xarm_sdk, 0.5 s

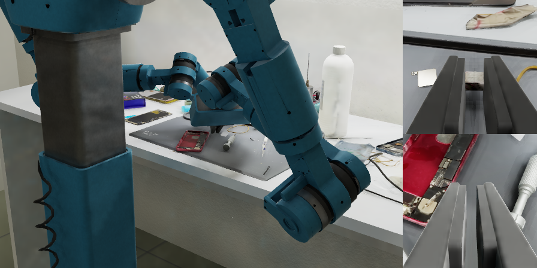R 334 -79 70, 50 57 -65, 75 -66 0, 5. L 537 18 25, 74 6 -67, 8 -100 0, 8. Camera -682 -830 512, 74 58 -34, 62 -79 0
right.set_servo_cartesian([334.1, -79.0, 70.0, -179.7, -49.6, 48.5])
right.set_gripper_position(55)
left.set_servo_cartesian([536.6, 18.4, 25.5, -179.7, -47.9, 4.1])
left.set_gripper_position(98)

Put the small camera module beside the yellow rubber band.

right.set_servo_cartesian([334.2, -79.0, 69.7, -179.6, -49.6, 48.3])
right.set_gripper_position(52)
left.set_servo_cartesian([536.9, 17.8, 20.6, -179.7, -48.2, 4.2])
left.set_gripper_position(55)
